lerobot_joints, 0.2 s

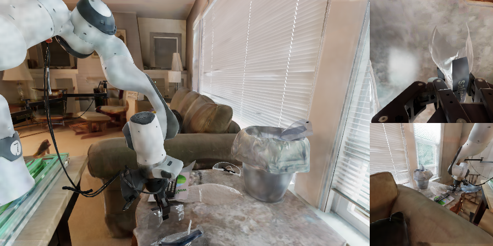R joints -116 -63 141 -134 123 145 -87, 403 36 35, 17 5 -98, -16 99 2, 29. Camera 326 -478 483, 26 93 -25, 96 -27 2
{"j1.pos": -115.8, "j2.pos": -62.7, "j3.pos": 140.8, "j4.pos": -134.1, "j5.pos": 122.6, "j6.pos": 145.4, "j7.pos": -87.4, "grip.pos": 33}

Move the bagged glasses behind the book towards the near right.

{"j1.pos": -115.8, "j2.pos": -62.6, "j3.pos": 140.4, "j4.pos": -134.2, "j5.pos": 122.6, "j6.pos": 145.1, "j7.pos": -87.6, "grip.pos": 0}
